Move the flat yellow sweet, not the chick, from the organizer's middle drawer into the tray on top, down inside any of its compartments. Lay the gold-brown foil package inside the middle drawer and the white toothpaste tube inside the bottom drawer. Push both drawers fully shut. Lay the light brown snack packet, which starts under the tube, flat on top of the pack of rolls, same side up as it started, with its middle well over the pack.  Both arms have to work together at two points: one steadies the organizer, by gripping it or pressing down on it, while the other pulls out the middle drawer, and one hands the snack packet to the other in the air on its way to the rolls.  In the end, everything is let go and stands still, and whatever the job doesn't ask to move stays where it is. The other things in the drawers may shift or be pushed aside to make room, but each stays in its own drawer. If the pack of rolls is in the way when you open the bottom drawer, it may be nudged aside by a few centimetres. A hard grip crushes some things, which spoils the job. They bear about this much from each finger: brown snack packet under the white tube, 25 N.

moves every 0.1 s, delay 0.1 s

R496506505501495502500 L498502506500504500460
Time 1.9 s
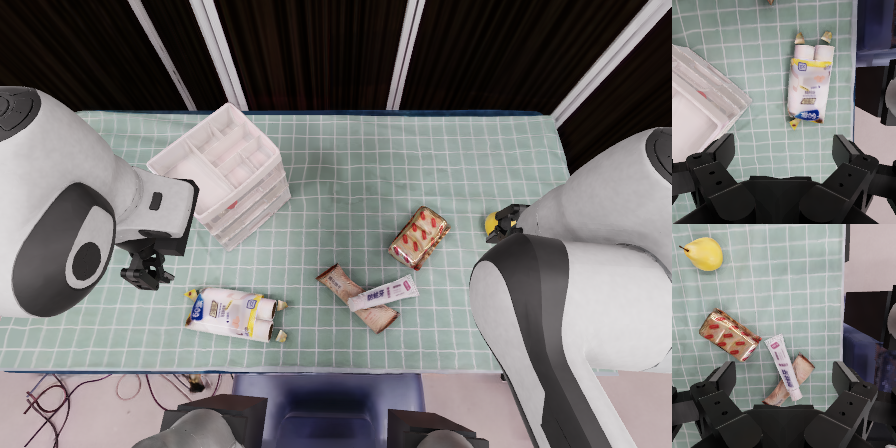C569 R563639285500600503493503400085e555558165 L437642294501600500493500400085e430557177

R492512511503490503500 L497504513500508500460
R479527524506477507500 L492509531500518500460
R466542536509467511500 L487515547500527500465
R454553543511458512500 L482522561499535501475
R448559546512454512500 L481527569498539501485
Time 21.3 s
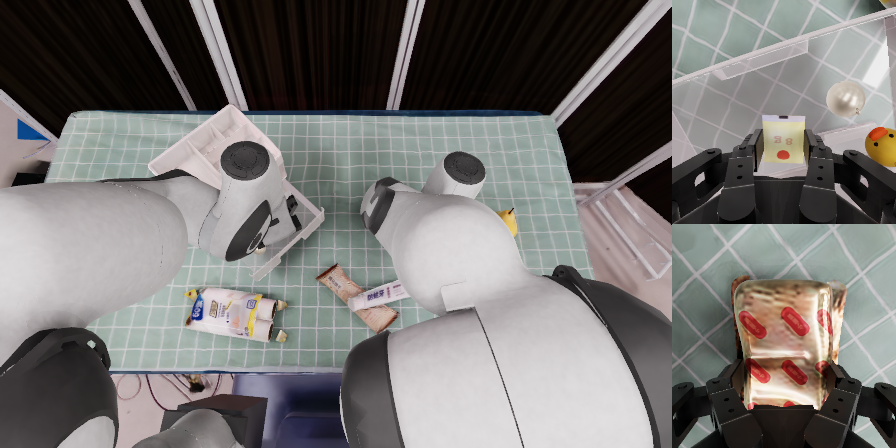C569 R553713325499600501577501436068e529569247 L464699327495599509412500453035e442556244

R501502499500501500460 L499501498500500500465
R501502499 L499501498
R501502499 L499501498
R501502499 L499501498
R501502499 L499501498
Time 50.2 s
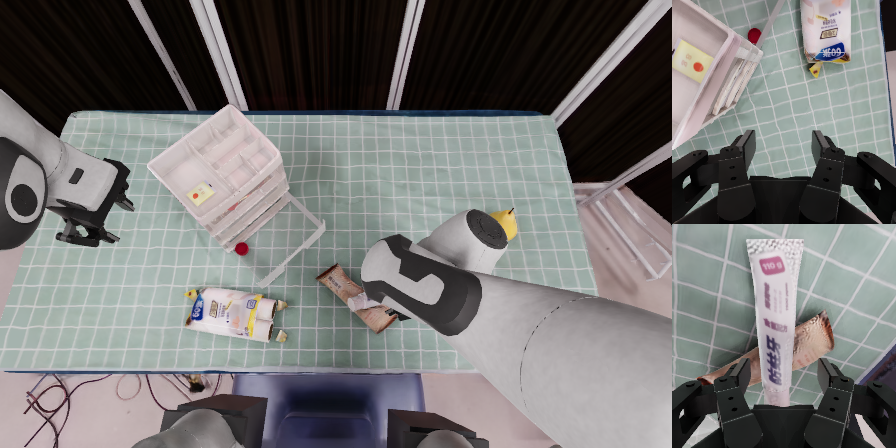C569 R527700286468594489534500406060e554551220 L407651309500600500475500403050e427551197

R499503505
R500504503
R501503501
R501502500
hold
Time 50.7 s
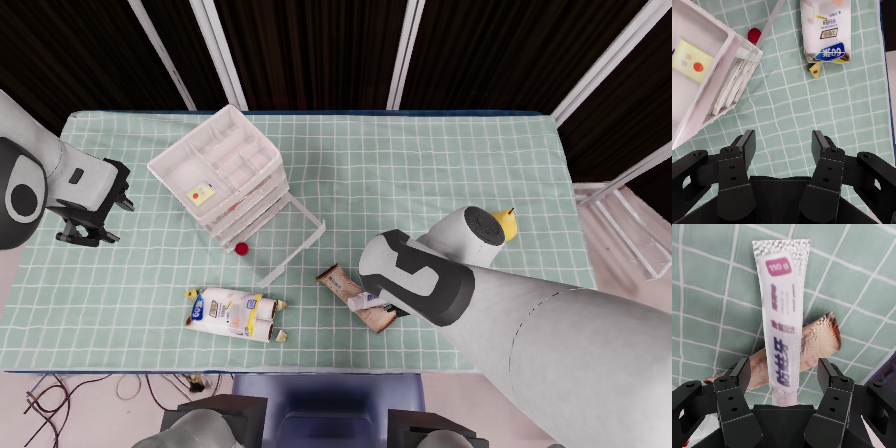C569 R527701287468594489533500406060e553552221 L407651309500600500475500403050e427551197

hold
hold
hold
R497509498
R493519497
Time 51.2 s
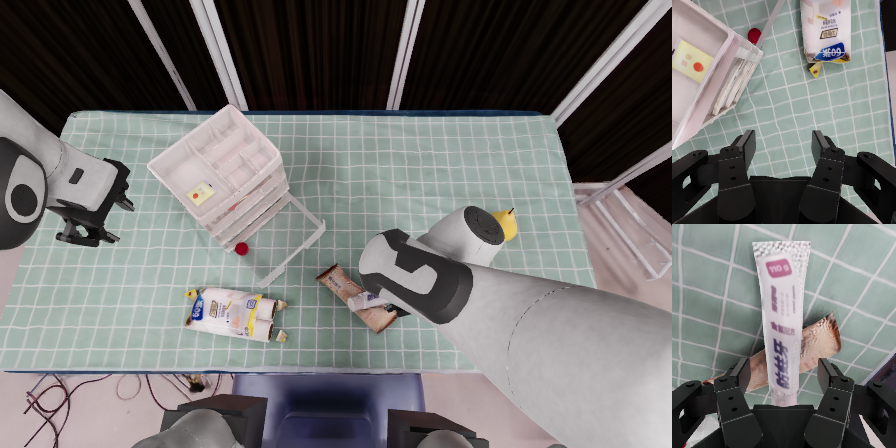C569 R527701287467594489533500406060e552552222 L407651309500600500475500403050e427551197

R493524497500499499500
R495526498500498497500
R498520501501498496500
R500514503502499497500
R501508504502500497500
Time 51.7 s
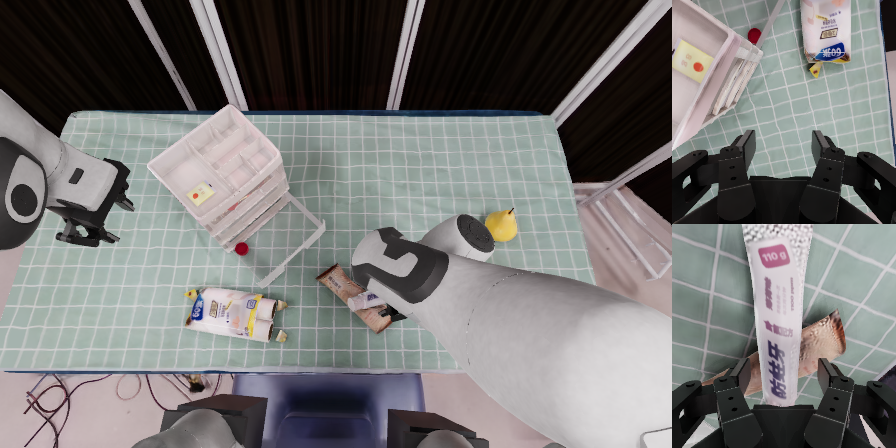C569 R524707286466593487535499406060e547554227 L407651309500600500475500403050e427551197

R502504504502500498500
R502502503502500498500
R502502503502500498500
R502502502501500498460
R501502500501500498460
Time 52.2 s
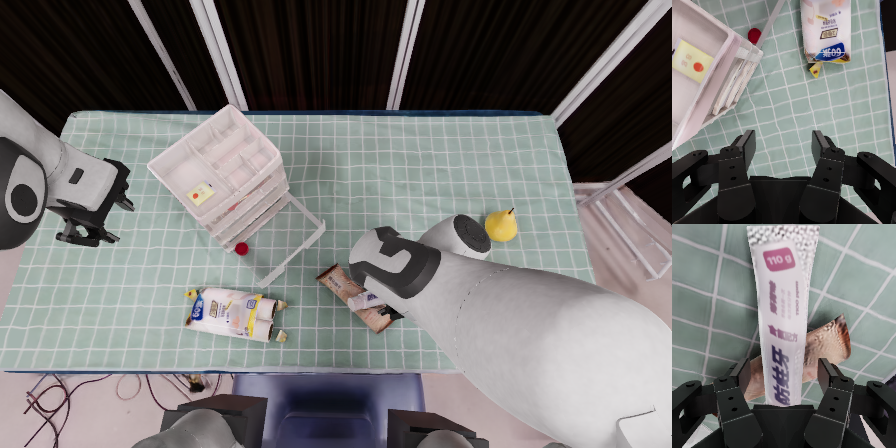C569 R524708287467594488535501406057e546555228 L407651309500600500475500403050e427551197

R502502499500500499460
R502501499500501499460
R502500499500501500463
R501500499499501500470
R501500498499501500470
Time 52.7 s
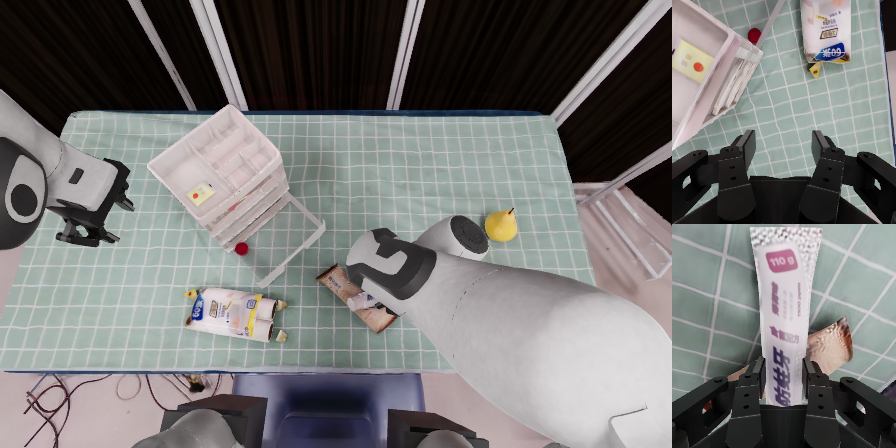C569 R525708287468594489535501406030e545555228 L407651309500600500475500403050e427551197

R501500498499501500470
R500500498
R500500498
R500500498
R500500498
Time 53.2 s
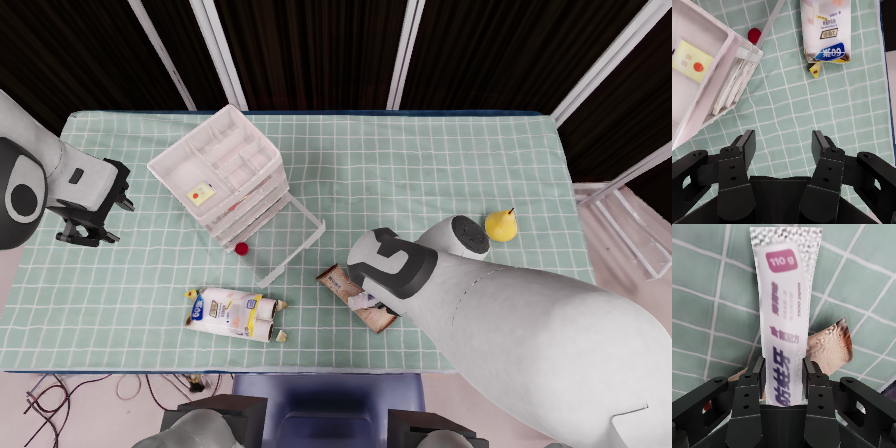C569 R525708287468594489534501406030e546555228 L407651309500600500475500403050e427551197

R500500498
R500500498
R500499498
R499498498
R496487500500498500490
R493476501501496500490
R479463507502492502490
R466451512503490504490
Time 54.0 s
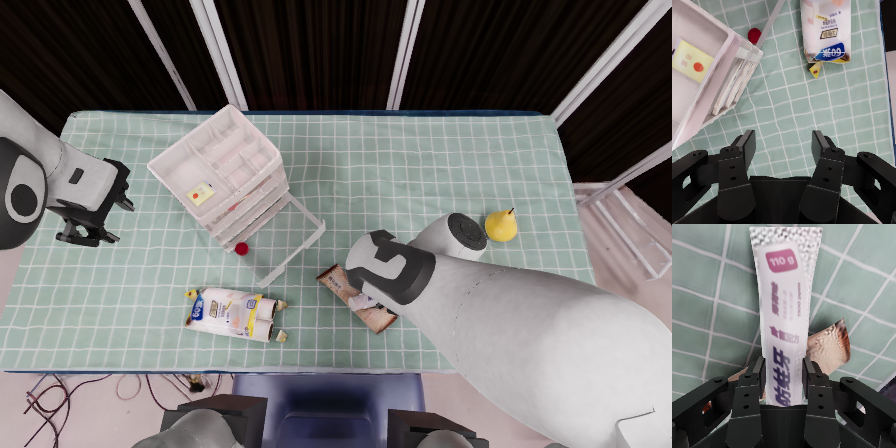C569 R524706287471595487537499407030e547554226 L407651309500600500475500403050e427551197

R448449520504487505490
R434450528505486505490
R425459533505485504490
R422468536504486503490
R422478538504486502490
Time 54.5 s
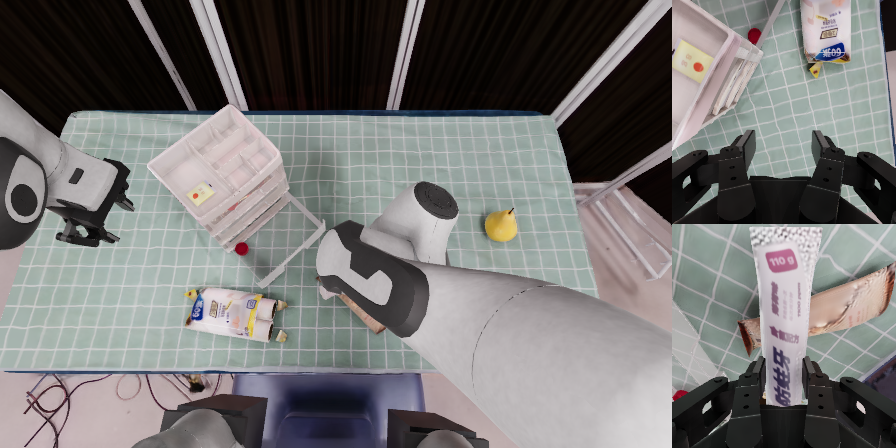C569 R503690295467594488551507414030e548553222 L407651309500600500475500403050e427551197

R423487540503487501490
R423495543503487501490
R422500545503487502490
R426504544502488502490
R430506542502488503490
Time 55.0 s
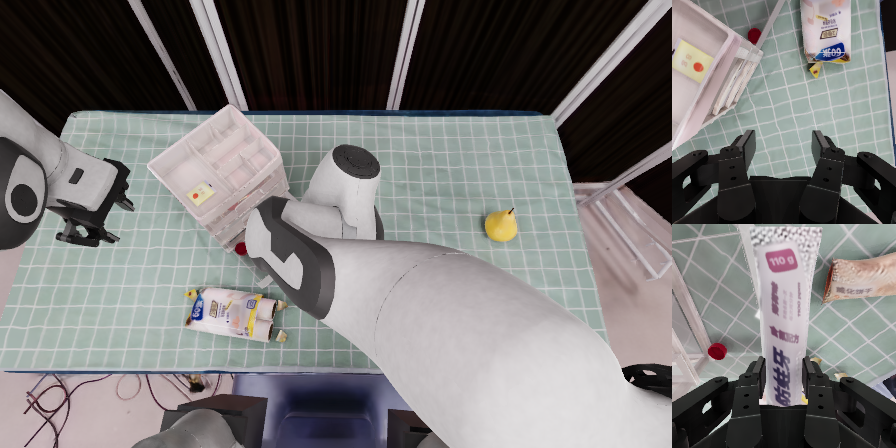C569 R476687306468594486564511424030e536557229 L407651309500600500475500403050e427551197

R446506535502490503490
R459504529502492504490
R474500521501495503490e488513516
R484496515501496503490
R490492511501497503490
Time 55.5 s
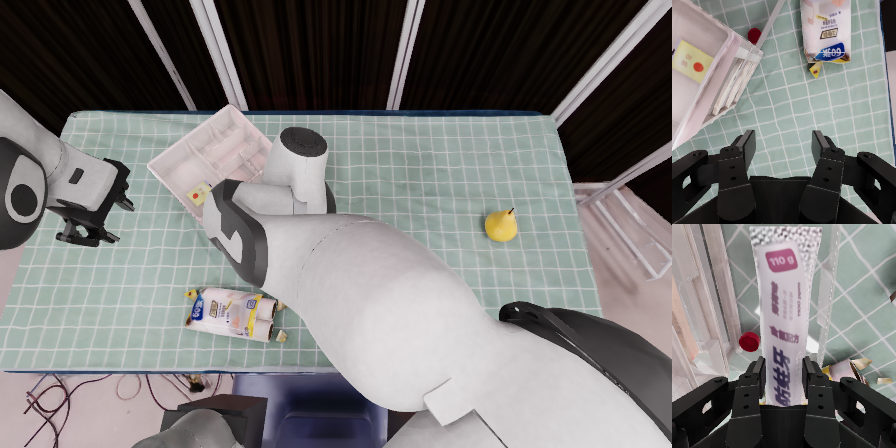C569 R462691313468594485569512429030e527564236 L407651309500600500475500403050e427551197

R494491510501497503490
R496490509501497502490
R496491508501497502490
R496492507
R497495504
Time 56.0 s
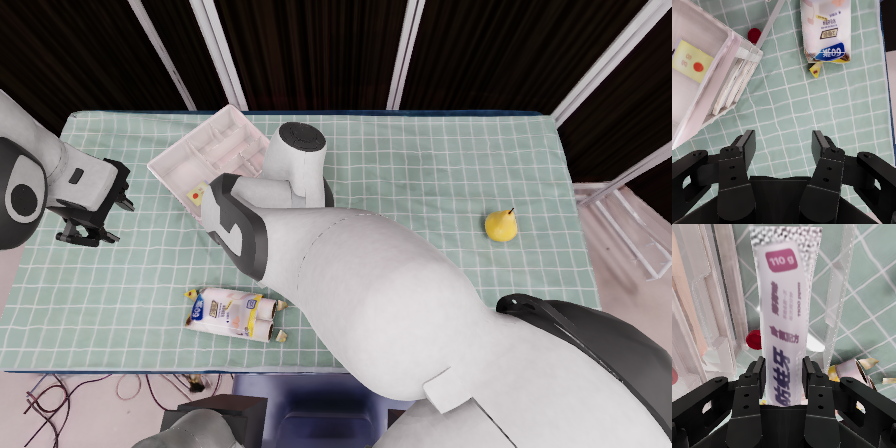C569 R461689315467593485570514430030e527564238 L407651309500600500475500403050e427551197

R498498502
hold
hold
R501502499
hold
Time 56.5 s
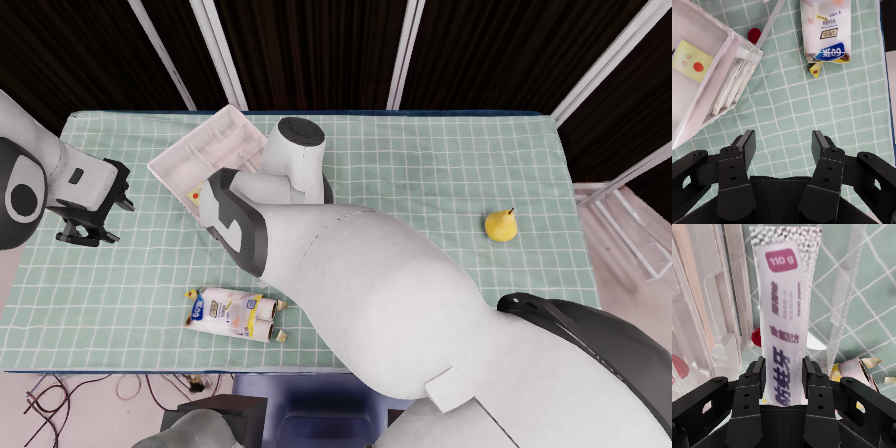C569 R461689316467593485571514431030e527565238 L407651309500600500475500403050e427551197

hold
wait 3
R502510502501501499490
R503520503
R504530505503501498490
R504536508504502498490
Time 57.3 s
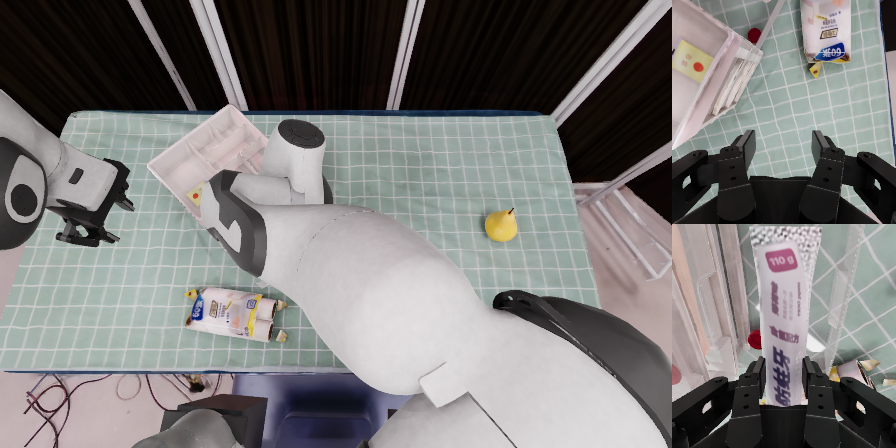C569 R462692315468593484571513431030e525566239 L407651309500600500475500403050e427551197

R503537508505502497490
R500536507506502497490
R497530506507502496490
R494525504509503494490
R493522503510503493490
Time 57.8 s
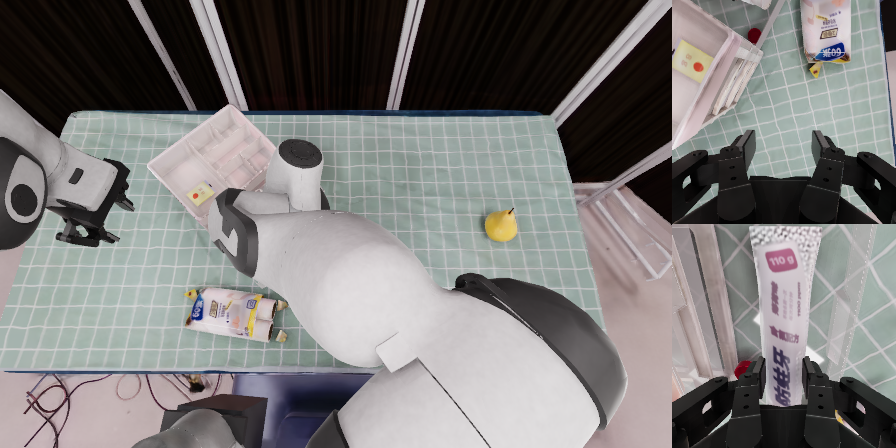C569 R464705317473596490571513431030e520571242 L407651309500600500475500403050e427551197

R494520502511503492490
R497517502510503491490
R501515502510503491490
R503510502508503493490
R504507501506503495490
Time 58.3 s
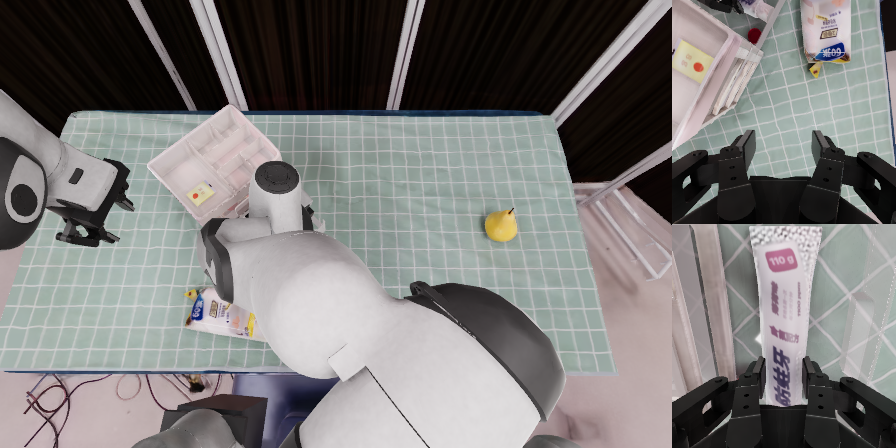C569 R461711318481598499571513431030e515574241 L407651309500600500475500403050e427551197

R505504501504503497490
R506503500503502497490
R506503500503502498490
R506503500503502498490
R506503500503502498516
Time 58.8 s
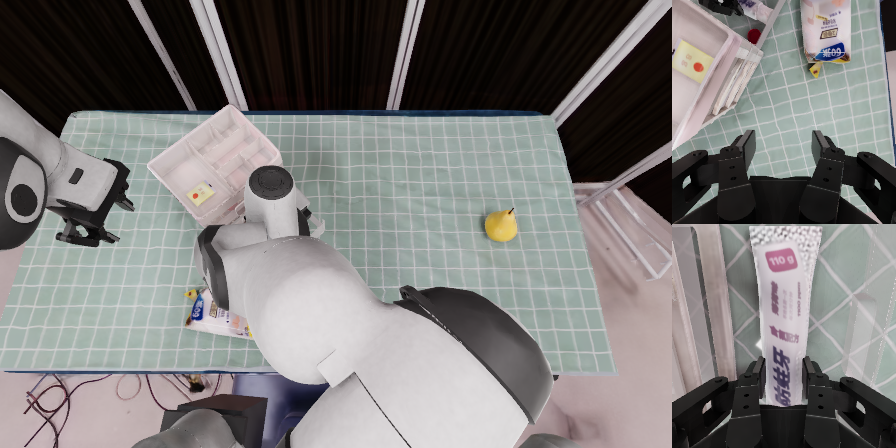C569 R460711318481598501571514431030e513574240 L407651309500600500475500403050e427551197

R505502499502502498516
R507490498502501498516
R507476498501501499509
R508461497500502500500
R509448494
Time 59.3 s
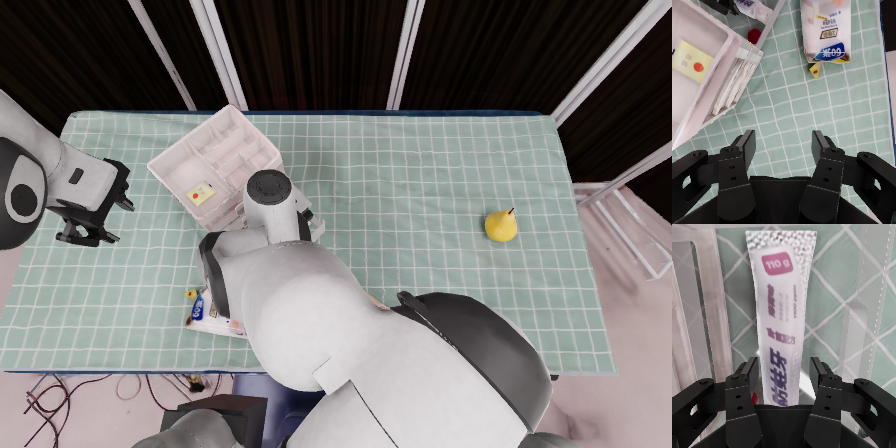C569 R463709319485599505570514430046e514572238 L407651309500600500475500403050e427551197

R516443485496509501526
R523444477494516500526
R537452466492526499524
R548461456491534498514
R559474447491537498505
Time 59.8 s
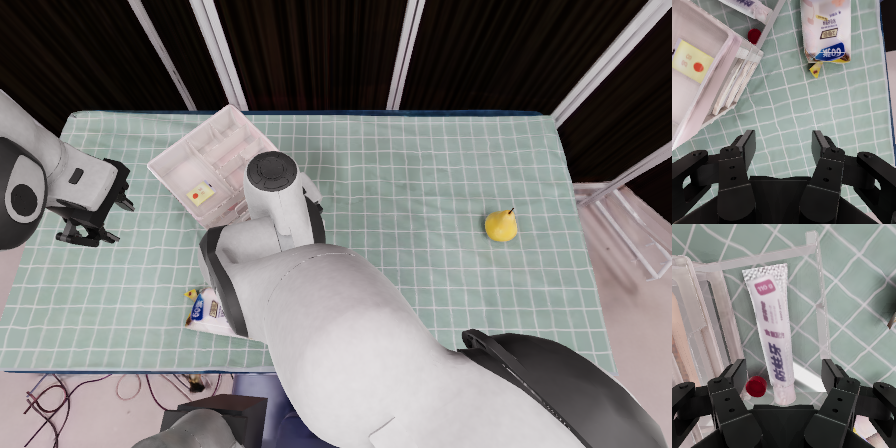C569 R472692316488599506552511415072e524562230 L407651309500600500475500403050e427551197

R566484441491539499500
R569493438492538499500
R570498439493538500500
R567504442495538501500
R564509444496539502500
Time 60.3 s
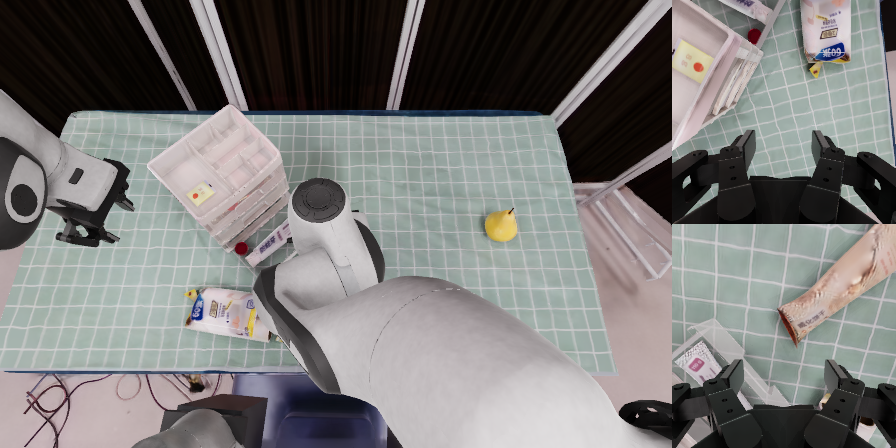C569 R498692299497600502504503400071e541554221 L407651309500600500475500403050e427551197

R561516447497542502500
R559522452498544501500
R550525460499542500500
R542527468499540500500
R528521479500531500500
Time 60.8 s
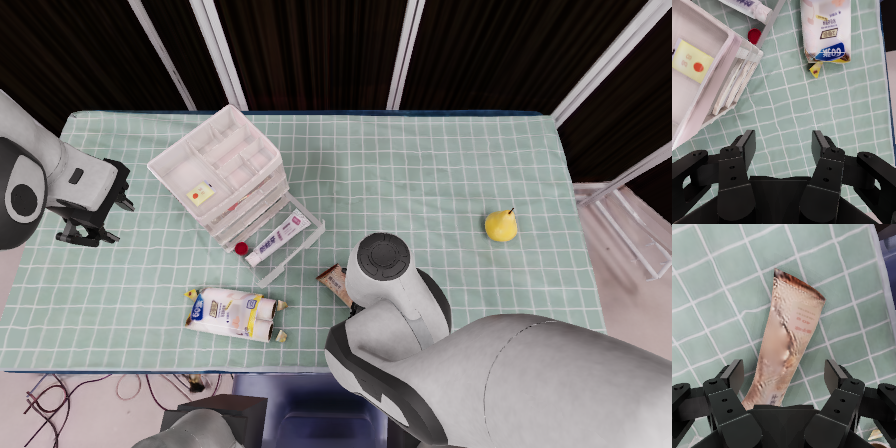C569 R520702282500600500452500412071e553551218 L407651309500600500475500403050e427551197

R518516488500522500500
R509509496500513499500
R504505501500507499500
R502502504500504500500
R501501505
